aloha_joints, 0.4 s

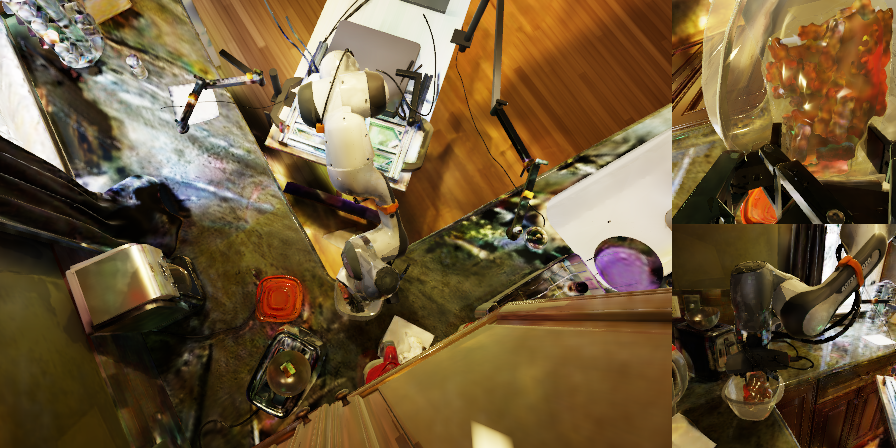R joints 7 17 20 -114 -28 128 104, 561 214 77, 12 -24 -96, 86 51 -2, 62. Camera 650 207 1396, -21 -8 -97, -34 94 0
[0.128, 0.300, 0.343, -1.992, -0.486, 2.231, 1.807, 0.73]

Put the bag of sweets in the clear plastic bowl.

[0.133, 0.345, 0.334, -1.990, -0.518, 2.283, 1.837, 0.25]
